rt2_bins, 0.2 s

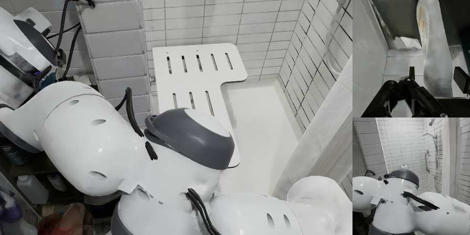R 528 621 299, 58 0 -82, -1 100 0, 64. Camera -152 279 877, 63 -2 -77, -3 -100 0

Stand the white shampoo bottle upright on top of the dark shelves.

0 121 128 139 129 128 128 0
